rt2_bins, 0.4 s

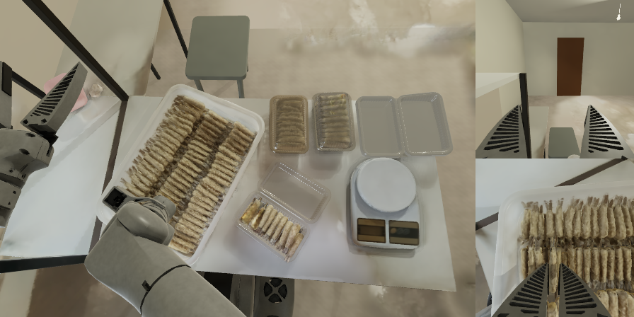R 293 155 56, 17 30 -94, 87 -49 0, 18. L 468 232 426, 99 0 -11, 0 -100 0, 119. Base. Camera 240 -123 755, 29 10 -95, 8 -99 -8

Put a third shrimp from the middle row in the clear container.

0 127 129 127 128 128 129 246 128 128 128 128 128 128 1 128 128 128
